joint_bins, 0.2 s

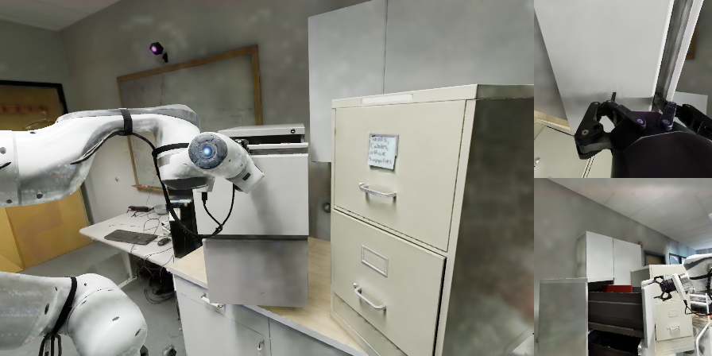R joints -8 -52 -10 -149 64 143 9, 456 -58 580, 87 39 -29, 27 12 96, 83. Camera -185 -549 738, 81 53 -24, 54 -84 -5

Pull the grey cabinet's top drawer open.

129 128 127 128 127 129 129 255
